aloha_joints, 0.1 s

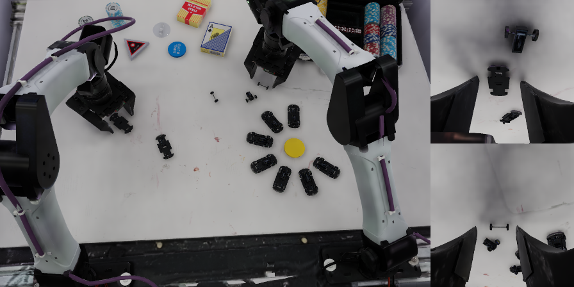R joints 20 142 126 -66 9 50, 464 -131 29, 19 -8 -98, -51 -86 -3, 59. L joints -8 119 84 -52 -5 -54, 374 244 17, 8 8 -99, 72 -70 0, 60. Camera -24 28 803, 37 -2 -93, -7 -100 0
[-0.132, 2.072, 1.469, -0.899, -0.082, -0.940, 0.73, 0.352, 2.478, 2.206, -1.151, 0.149, 0.878, 0.73]

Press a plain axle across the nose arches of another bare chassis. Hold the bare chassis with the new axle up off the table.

[-0.134, 2.072, 1.465, -0.902, -0.079, -0.942, 0.73, 0.352, 2.506, 2.201, -1.159, 0.144, 0.881, 0.73]
